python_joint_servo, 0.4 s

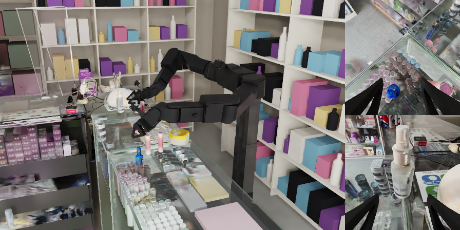R joints 77 118 -48 -106 -116 -39 -23, 532 -386 72, 95 -8 -31, -8 -100 0, 73. L joints 86 -41 -81 45 86 -41 -52, 654 305 138, 48 -47 -74, -70 -72 1, 57. Camera 987 1688 742, -32 -88 -34, -94 34 0
right.servo_j([1.352, 2.057, -0.835, -1.856, -2.031, -0.687, -0.410])
right.gripper.move(0.073)
left.servo_j([1.506, -0.723, -1.408, 0.786, 1.507, -0.709, -0.911])
left.gripper.move(0.057)

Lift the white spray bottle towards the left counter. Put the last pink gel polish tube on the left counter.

right.gripper.move(0.072)
left.servo_j([1.522, -0.668, -1.406, 1.137, 1.520, -0.368, -0.949])
left.gripper.move(0.058)
